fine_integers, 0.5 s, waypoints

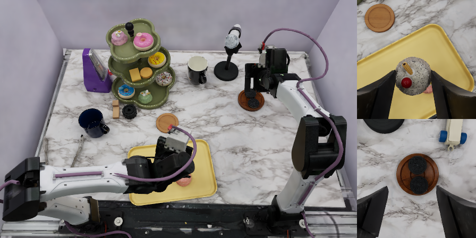R 477 -276 131, 71 4 -71, 5 -100 0, 75. L 183 24 144, 79 -29 -54, -35 -94 -1, 54. Camera -165 16 955, 51 0 -86, 1 -100 0
47695,-27561,13136,-28825,-767,-11981,7451,18319,2401,14362,25769,-4689,14212,5373

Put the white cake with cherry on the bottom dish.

47691,-27545,13163,-28805,-785,-11981,7456,34688,2477,14306,27329,4204,18393,1334
